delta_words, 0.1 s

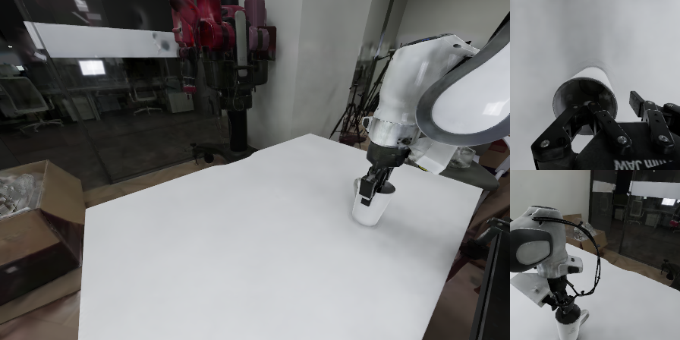R 304 317 384, 7 100 4, -77 8 -64, 50. Camera 426, -1 51 86, 100 1 0

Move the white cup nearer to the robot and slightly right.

R right 2 up 1 near 1 close 4
